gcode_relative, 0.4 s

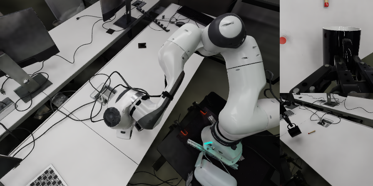R 364 275 153, 7 -38 -92, -15 -92 37, 15. Camera 138 455 929, 39 -35 -85, -67 -74 0

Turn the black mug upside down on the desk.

G91 G1 X-27.4 Y13.4 Z-3.4 A0.0 B-11.2 C2.4 S0.0
